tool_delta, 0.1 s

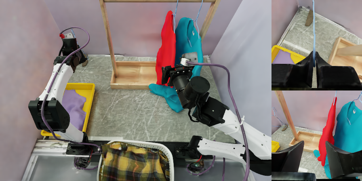R 137 459 426, -20 -7 98, 98 0 20, 60. L -337 607 646, -24 50 83, 92 -16 36, 3. Camera 884, -2 83 56, 100 2 0

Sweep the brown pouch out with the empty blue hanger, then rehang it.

R500500500500500500501 L505504461496493507497
